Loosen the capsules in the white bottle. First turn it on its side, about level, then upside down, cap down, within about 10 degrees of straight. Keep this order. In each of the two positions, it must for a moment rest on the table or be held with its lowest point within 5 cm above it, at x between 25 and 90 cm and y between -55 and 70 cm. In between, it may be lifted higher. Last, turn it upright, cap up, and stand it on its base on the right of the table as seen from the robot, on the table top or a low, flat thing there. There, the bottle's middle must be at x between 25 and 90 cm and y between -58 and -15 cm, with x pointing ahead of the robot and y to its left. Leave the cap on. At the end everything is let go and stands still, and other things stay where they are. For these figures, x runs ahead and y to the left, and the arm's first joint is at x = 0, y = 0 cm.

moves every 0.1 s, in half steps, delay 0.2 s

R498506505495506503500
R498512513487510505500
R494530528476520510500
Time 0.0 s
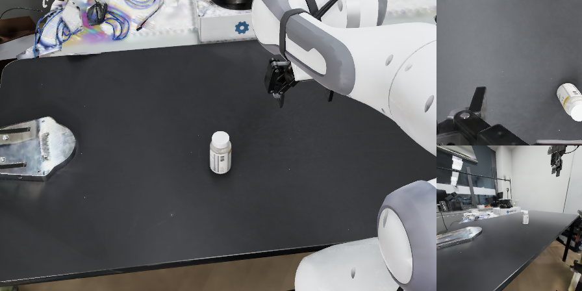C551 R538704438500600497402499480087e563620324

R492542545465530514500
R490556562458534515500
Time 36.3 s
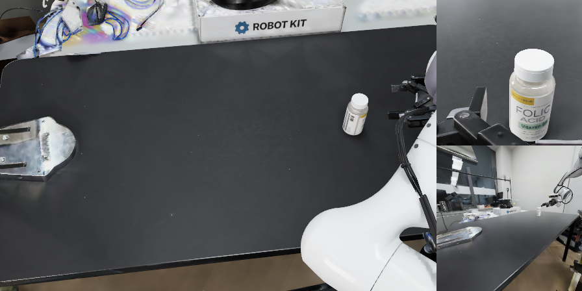C551 R597760496408531524525500597087e604662408

R497504499
R497504499
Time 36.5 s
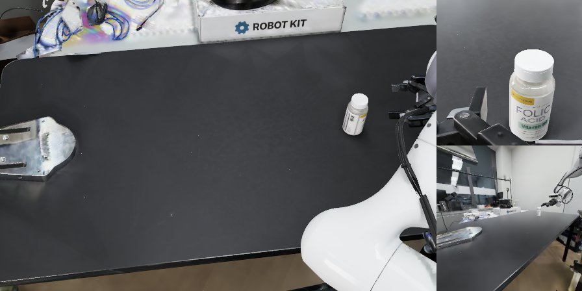C551 R597760496408531524525500597087e604662408

hold
hold
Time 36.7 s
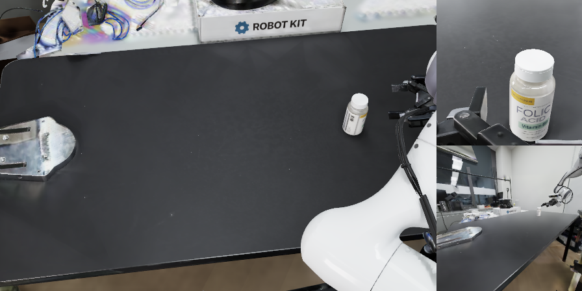C551 R597761495408531524525501597087e604662408

hold
hold
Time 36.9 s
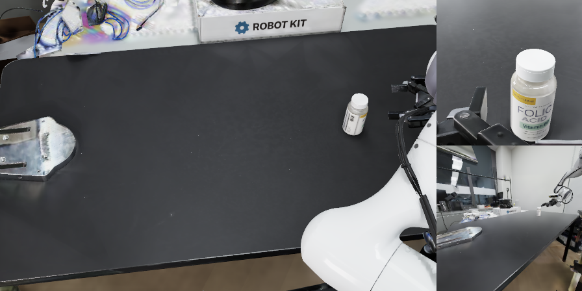C551 R597761495408531524525501597087e604662408

hold
hold
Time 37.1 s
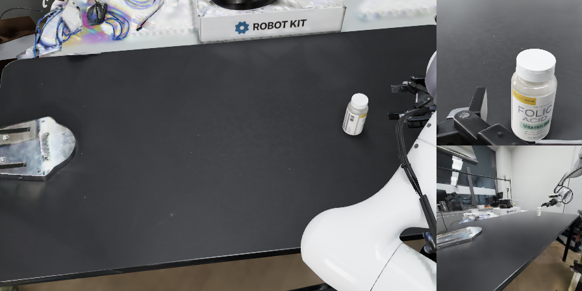C551 R597761495408531524525501597087e604662408

hold
hold
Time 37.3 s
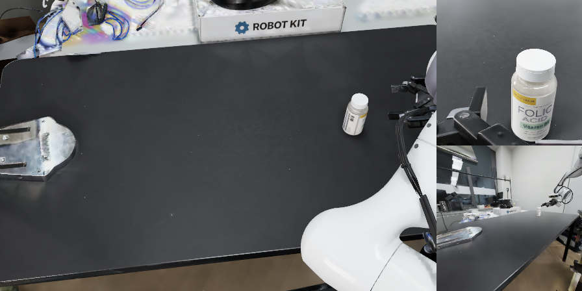C551 R597761495408531524525501597087e604662408

hold
hold
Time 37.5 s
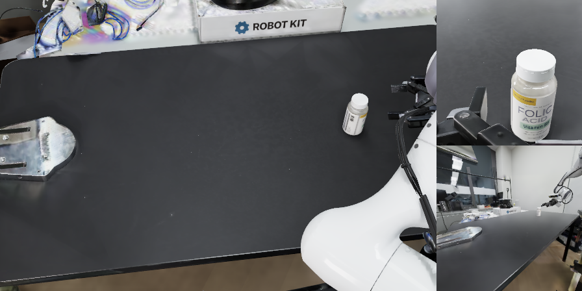C551 R597761495408531524525501597087e604662408

done
